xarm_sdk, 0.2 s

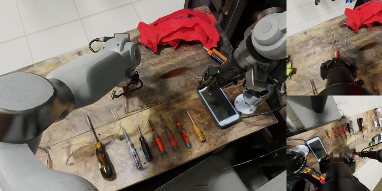R 364 -167 122, 19 32 -93, 47 80 37, 25. L 535 4 17, 17 -11 -98, -51 -86 0, 16. Camera 129 172 941, 34 -20 -92, -50 -86 0
right.set_servo_cartesian([363.9, -166.6, 122.4, 158.0, 0.2, 149.7])
right.set_gripper_position(241)
left.set_servo_cartesian([534.7, 3.6, 17.1, 179.8, -11.8, -30.3])
left.set_gripper_position(154)

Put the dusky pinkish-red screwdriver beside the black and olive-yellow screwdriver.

right.set_servo_cartesian([364.1, -166.5, 122.2, 158.0, 0.3, 149.7])
right.set_gripper_position(245)
left.set_servo_cartesian([535.1, 3.3, 46.2, 179.7, -11.8, -30.2])
left.set_gripper_position(0)
